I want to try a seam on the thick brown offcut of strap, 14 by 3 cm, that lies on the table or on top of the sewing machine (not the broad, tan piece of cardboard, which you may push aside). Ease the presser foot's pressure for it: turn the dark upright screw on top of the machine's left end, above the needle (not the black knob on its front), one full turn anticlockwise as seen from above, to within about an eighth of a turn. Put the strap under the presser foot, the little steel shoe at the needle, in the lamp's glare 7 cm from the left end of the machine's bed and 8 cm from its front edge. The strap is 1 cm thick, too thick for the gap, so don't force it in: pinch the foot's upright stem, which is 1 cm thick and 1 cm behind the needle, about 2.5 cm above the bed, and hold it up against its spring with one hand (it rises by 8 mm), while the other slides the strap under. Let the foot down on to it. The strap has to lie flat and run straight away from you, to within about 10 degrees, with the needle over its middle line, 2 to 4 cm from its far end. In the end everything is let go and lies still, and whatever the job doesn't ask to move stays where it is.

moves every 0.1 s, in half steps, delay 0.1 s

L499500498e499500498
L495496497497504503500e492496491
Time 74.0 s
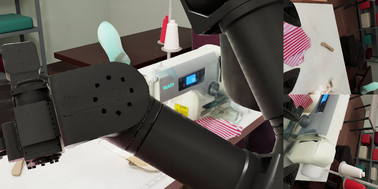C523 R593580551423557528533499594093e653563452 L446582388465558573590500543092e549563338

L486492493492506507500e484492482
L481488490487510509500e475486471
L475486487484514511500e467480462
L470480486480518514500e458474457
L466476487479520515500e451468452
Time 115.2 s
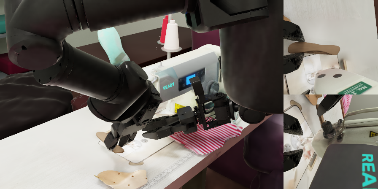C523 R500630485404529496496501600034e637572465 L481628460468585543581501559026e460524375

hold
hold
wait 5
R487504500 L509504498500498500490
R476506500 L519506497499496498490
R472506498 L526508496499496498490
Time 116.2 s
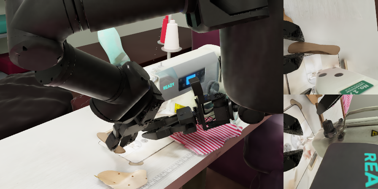C523 R498630485404529496496501600034e635573466 L483628459468585542580501560026e460525376

R472506498e479506521 L524506498502494499490
R472508498e478506527 L526508496
R472506498 L525508495499496498490
R472508495 L523506496499496498490
R469506498 L524506498500494500490
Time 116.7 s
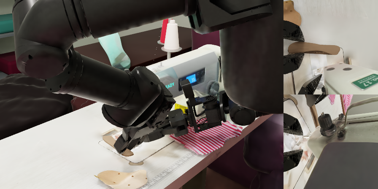C523 R492633485405530496496501600034e630574470 L488630459466585540577500564026e462529378

R470506496e476504518 L523506496
R483502499501502502467e488500523 L529508497499496498490
R495500497503500500467 L527508495499494498490
R500502494502498499476 L524508498
R501502504500500500486 L523508496502496499490
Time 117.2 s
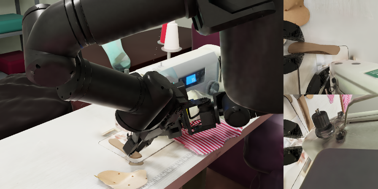C523 R488633484404529496496500600016e626575472 L494631457465586538574500567026e464534381

R501502504500500500486 L523508496500494500490
R501502504500502500486e502498517 L520508496
R501502504e501496520 L520506499500496500490
R500500503 L519506497500494500490
L523508496500494500490
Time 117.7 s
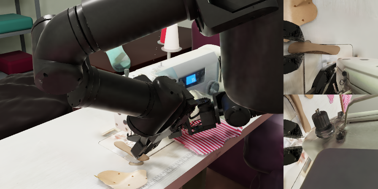C523 R488633484404529496496500600016e627575474 L499633456464586536571500571026e466538384

R500496503 L519508497
R498494504 L517508498500496500490
R498490504 L514506498
R498488504e504496517 L513506500500496500490
R498486504e506496519 L513506500
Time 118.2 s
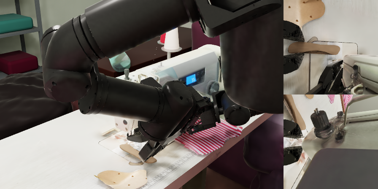C523 R488633484405530497497500600016e627574475 L504634456462586534568500574026e469542386

R498484504 L511506501500498500490e507506518
R498484504 L508506501500498500490e504504517
R498484504 L506508500500498500490
R497484505 L506508500
R497484505 L506506498500498500490
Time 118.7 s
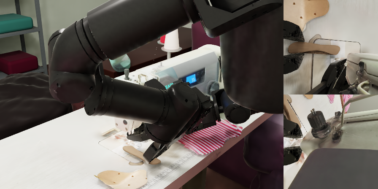C523 R488632484405530496496500600016e628574477 L506636456462586534566500575026e470544389

R497484505 L504504499
R497484505 L503504500500498500490
R497484505 L503506503
R495484504 L504506502500498503490
R495484504 L504506502500496503490e506504516
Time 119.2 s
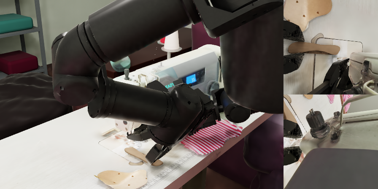C523 R488632484405531496496500600016e628574477 L508636456461586533565500576026e471546390

R497484505 L507506502e504502517
R497484505 L503506500
R495484504 L502506499500498500490
R495484504 L503506500
R495482504e503496513 L504508499
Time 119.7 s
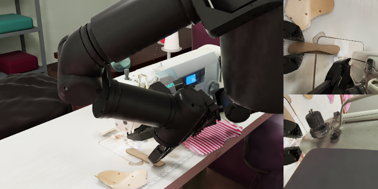C523 R488632484405531496496500600016e628574477 L509637456461586533563500578026e473547392

R495482504e503496513 L504506499
R495484504 L503504497
R495486504
R495486504
R495486504
R495484504
R495484504
R495486504
R495486504
R495484504 L497502508
R495482504 L497500518
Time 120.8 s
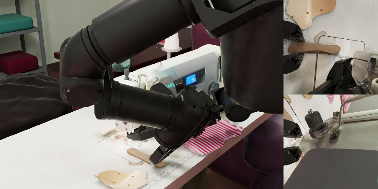C523 R488631484405531497497500600016e628574478 L510638456461586532563500577026e473548393

R495482504 L497498518
R495482504 L497496521
R495480504 L495498522
R495480504 L494496524
R495482504 L496496520e500490524
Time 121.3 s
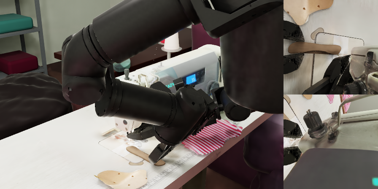C523 R488631484405531496496500600016e628573478 L509638460461586532563500578026e474547396

R495482504 L497496521e499490527
R495482504 L497498521
R495482504 L496498517
R495482504 L497498515
R495482504 L497496515
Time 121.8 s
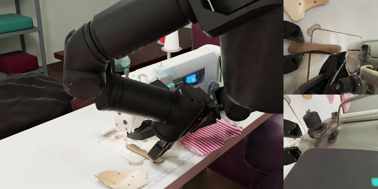C523 R488631484405531496496500600016e628573479 L509638463460586532563500578026e474546399

R495482504 L497496515
R495482504 L496496514e500488521
R495482504 L496498514e498488523
R495482504 L498498513
R495482504 L498498510
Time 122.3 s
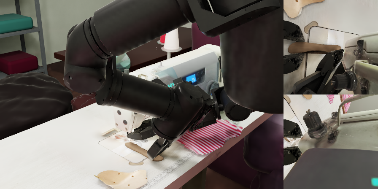C523 R488631484405531496496500600016e628573479 L508638465460586532563500578026e474545402

R495482504 L498496510
R495482504 L498496513
R495482504 L498496513e501490520
R495482504 L499498514e501488523
R495482504 L498498513
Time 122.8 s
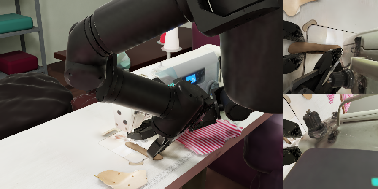C523 R488631484405531496496500600016e628573479 L508638467460586532563500578026e474544404

R495482504 L498498513
R495482504 L496496511
R495482504 L498496510
R495482504 L498496507e501494510
R495482504 L500498506
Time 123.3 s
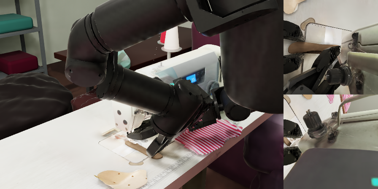C523 R488631484405531496496500600016e628573479 L508638468460586532563500578026e474543406

R495482504 L500498506
R495482504 L500498506
R495482504 L500498506
R495482504
R495482504
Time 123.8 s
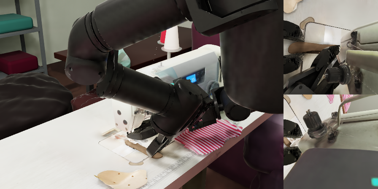C523 R488631484405531496496500600016e628573479 L508638469460586532563500577026e474542407

R495482504
R495482504
R495482504
R495482504
R495490504
R495498504
R495498504500500503516
R495492504500500503516
R495490504500500503514
R499496498500500500506
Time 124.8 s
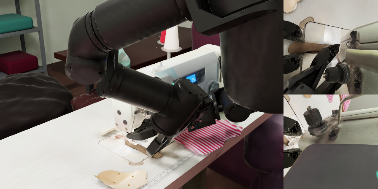C523 R488631485404529497497500600029e628574479 L508638469461586532563500577026e474542407

hold
R497496497
R499498496
hold
R513504500 L500498500500500500516
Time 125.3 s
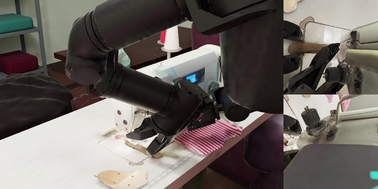C523 R488630485405530497497500600030e628573479 L508638469461586532563500577026e474542407

R524506500 L500498500500500500516
R531510500 L500498500500500500514
R531508500 L500500497499500498506e500492513
R521506500 Le500490516
R521504500 L504494499
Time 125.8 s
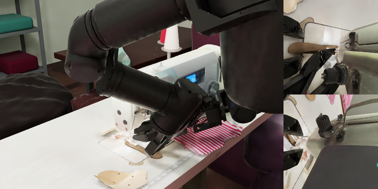C523 R494632485405530497496500600030e632572479 L507638469461586532563500578040e474541408

R525500502 L508488493
R533502501 L508482493
R528502499 L505484496
R541482502 L504474489500504500500
R557464502 L504462480500510500500e481460508
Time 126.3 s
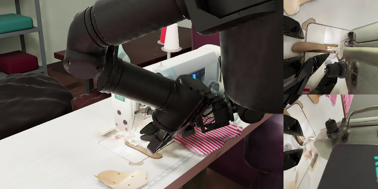C523 R501631485404529497496500600030e639569480 L510633468461586533564500577040e472538408

R568458502 L497456469498518501500e469444498
R565458499 L490458461498524501500
R540476500 L488476471498514501500
R514492498 L493492485
L499500496
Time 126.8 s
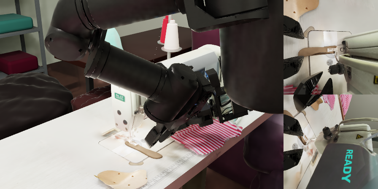C523 R512623485405530497496500600030e650563482 L509626462465586538573500568040e467530406

hold
hold
hold
hold
hold
hold
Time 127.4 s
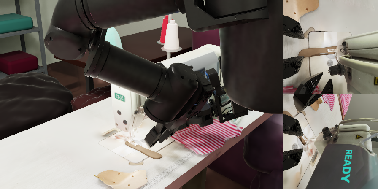C523 R512623485405530497497500600030e651563482 L509626462465586537573501568040e467530406

hold
hold
hold
hold
hold
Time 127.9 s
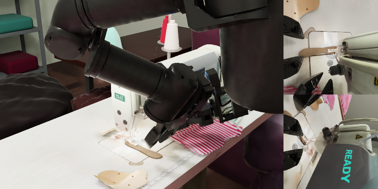C523 R512623485405530497497500600030e651563482 L509626462465586537573501568040e467530407

hold
hold
hold
hold
hold
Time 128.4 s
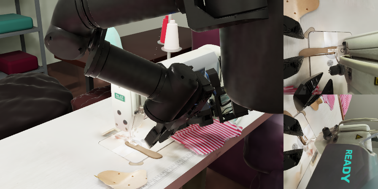C523 R512623485405530497497500600030e651563482 L509626462465586537573501568040e467530407

hold
hold
hold
hold
hold
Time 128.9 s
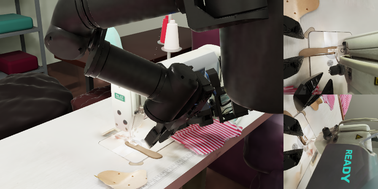C523 R512623485405530497497500600030e651563482 L509626462465586537573501568040e467530407

done
